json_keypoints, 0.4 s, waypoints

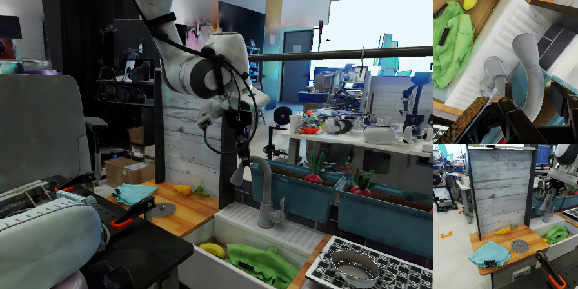R 651 -178 213, 29 1 -96, 77 59 24, 44. Camera 23 -598 459, 74 62 -26, 64 -77 0
{"arm": {"points": [616.2, -179.0, 327.6, 626.2, -196.9, 205.0, 675.7, -158.6, 220.4]}}

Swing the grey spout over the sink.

{"arm": {"points": [613.5, -184.6, 307.2, 628.5, -207.9, 186.1, 670.8, -161.5, 199.4]}}
